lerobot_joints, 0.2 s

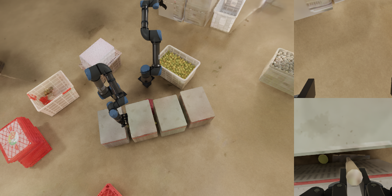R joints -108 -89 -125 -48 100 -72, 446 -337 290, 15 17 -97, 92 -39 8, 17. L joints 41 -126 -34 -87 70 41, -530 865 610, -9 49 -87, 99 15 -1, 87. Camera 1175 -363 2165, -41 19 -89, 54 84 -7
{"right_j1.pos": -107.7, "right_j2.pos": -89.0, "right_j3.pos": -125.0, "right_j4.pos": -47.9, "right_j5.pos": 100.5, "right_j6.pos": -71.9, "right_grip.pos": 19, "left_j1.pos": 41.2, "left_j2.pos": -126.3, "left_j3.pos": -34.1, "left_j4.pos": -87.0, "left_j5.pos": 69.9, "left_j6.pos": 41.1, "left_grip.pos": 100}

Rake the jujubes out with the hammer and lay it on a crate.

{"right_j1.pos": -107.2, "right_j2.pos": -90.2, "right_j3.pos": -127.0, "right_j4.pos": -44.5, "right_j5.pos": 99.7, "right_j6.pos": -70.3, "right_grip.pos": 0, "left_j1.pos": 41.2, "left_j2.pos": -126.3, "left_j3.pos": -34.1, "left_j4.pos": -87.0, "left_j5.pos": 69.9, "left_j6.pos": 41.1, "left_grip.pos": 100}
